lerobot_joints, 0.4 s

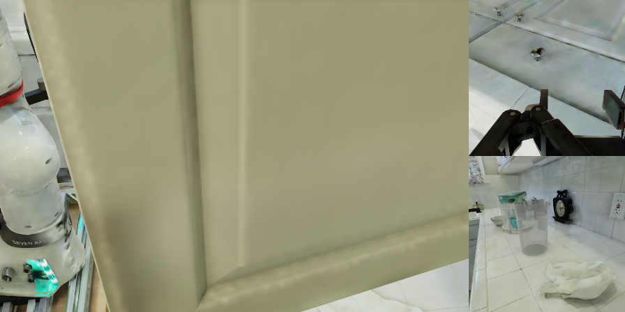R joints 30 -2 25 -164 -60 135 103, 254 163 -22, 42 -46 -78, 2 86 -50, 60. Camera 285 -753 829, 10 75 -65, 99 -14 0
{"j1.pos": 29.5, "j2.pos": -2.0, "j3.pos": 24.7, "j4.pos": -164.2, "j5.pos": -60.2, "j6.pos": 135.1, "j7.pos": 102.5, "grip.pos": 69}

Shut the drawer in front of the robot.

{"done": true}
